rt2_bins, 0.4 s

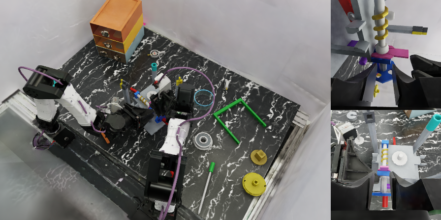R 295 -32 191, 13 92 -37, 99 -14 1, 31. L 274 -20 121, 98 -9 -16, 16 -1 99, 29. Camera -167 -423 1105, 42 31 -85, 60 -80 1

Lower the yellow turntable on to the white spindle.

0 128 128 129 129 127 128 166 128 128 128 128 128 128 170
